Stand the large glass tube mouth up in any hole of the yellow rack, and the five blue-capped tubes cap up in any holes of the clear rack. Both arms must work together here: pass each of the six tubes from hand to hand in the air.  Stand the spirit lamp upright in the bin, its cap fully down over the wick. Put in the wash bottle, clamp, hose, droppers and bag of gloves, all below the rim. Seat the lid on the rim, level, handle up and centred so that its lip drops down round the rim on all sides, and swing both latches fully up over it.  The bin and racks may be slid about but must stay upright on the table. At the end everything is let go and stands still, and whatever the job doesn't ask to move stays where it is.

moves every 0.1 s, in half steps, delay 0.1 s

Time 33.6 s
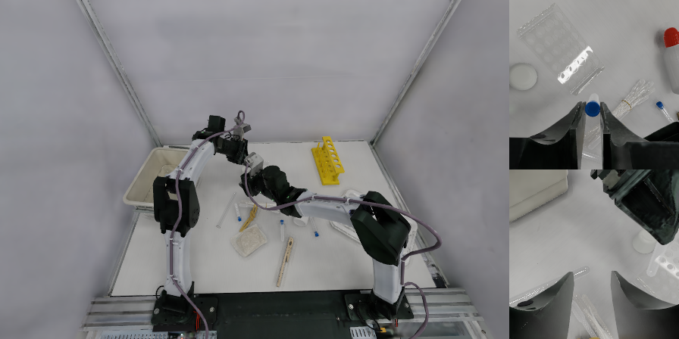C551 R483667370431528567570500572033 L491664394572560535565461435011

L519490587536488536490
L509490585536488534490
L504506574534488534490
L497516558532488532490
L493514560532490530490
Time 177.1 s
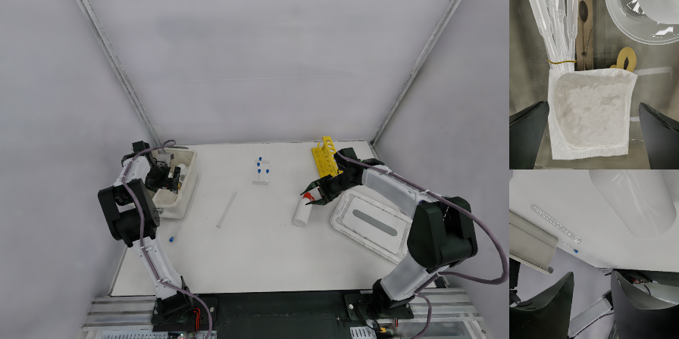C551 R542671352444582513543542420033 L399690374503592538600500492087

L500510500
L500508498
L498476496
L498444496
L500398496
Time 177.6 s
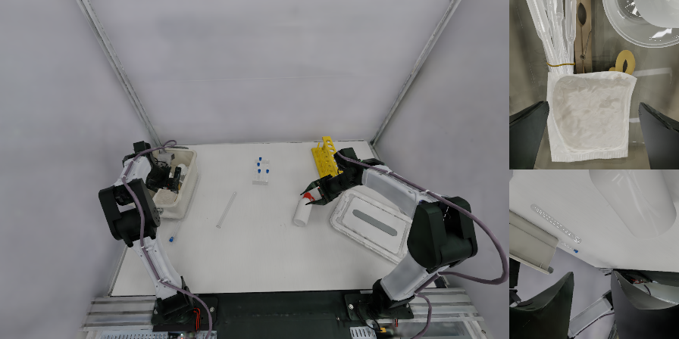C551 R542671352444582513543542420033 L399690375503592538600501491087

L498358498
L500340494
L507344480494500498500
L529366452486504495500
L550394427480506493500
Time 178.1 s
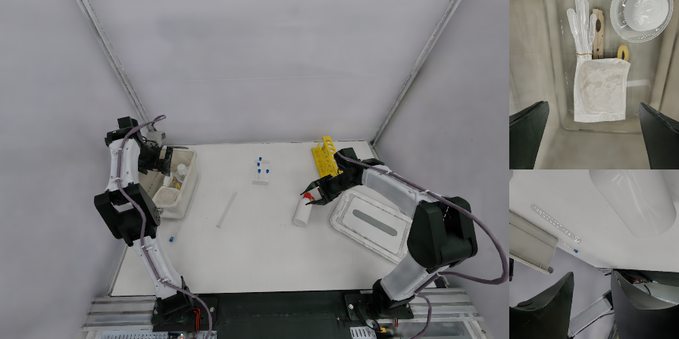C551 R542671352444582513543542420033 L397661379499589546600505492087

L575434412476508491500
L589452419478510493500
L592450427486508495500
L565450444494504498500
L563456449498502500460
